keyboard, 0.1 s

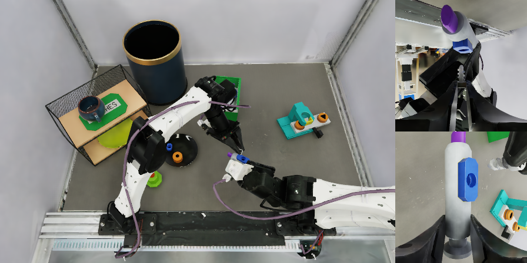R 167 839 317, -31 61 73, 40 -62 68, 32. L 109 777 362, 44 77 -46, 76 -4 65, 13. Camera 965, -3 87 48, 100 3 0

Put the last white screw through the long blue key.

R> x32 L> f4 s1 x13
